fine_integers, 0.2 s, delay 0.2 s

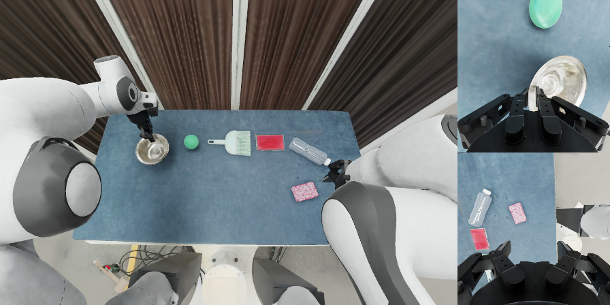R 327 -249 298, -2 -1 -100, -100 1 2, 85. L 563 360 78, -29 -11 -95, -90 -30 31, 8. Camera 223 -1 800, 38 4 -92, 9 -100 -1
32687,-24930,29818,22014,-22135,-189,8494,56282,35956,7850,23293,-16658,-2504,795

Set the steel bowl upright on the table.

32685,-24932,29816,22013,-22135,-190,8493,53321,28356,10145,23313,-16349,-2846,0
